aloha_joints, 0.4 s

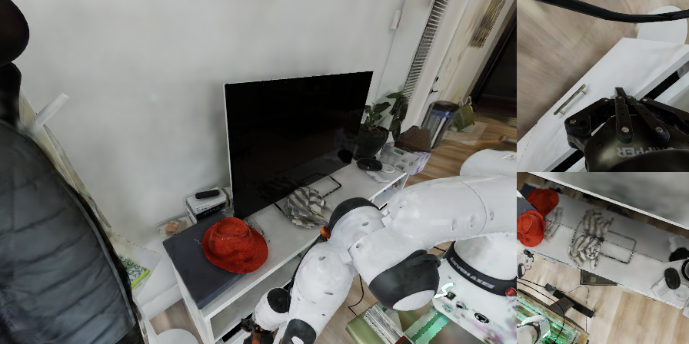R joints 71 93 -6 -83 39 190 67, 296 458 268, 23 13 -96, 52 82 24, 0. Camera -28 632 1222, 75 -41 -52, -47 -88 2
[1.248, 1.624, -0.098, -1.454, 0.676, 3.319, 1.178, 0.00]

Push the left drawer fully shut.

[1.251, 1.633, -0.101, -1.444, 0.686, 3.340, 1.181, 0.00]
